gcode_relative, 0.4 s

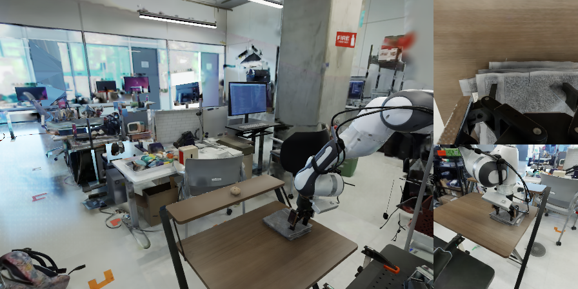R 639 -120 17, 9 12 -99, 1 99 12, 88. Camera 96 694 676, 79 -54 -28, -56 -83 0

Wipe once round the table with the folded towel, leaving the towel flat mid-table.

G91 G1 X44.9 Y-2.5 Z-1.6 A0.3 B0.0 C0.6 S88.4
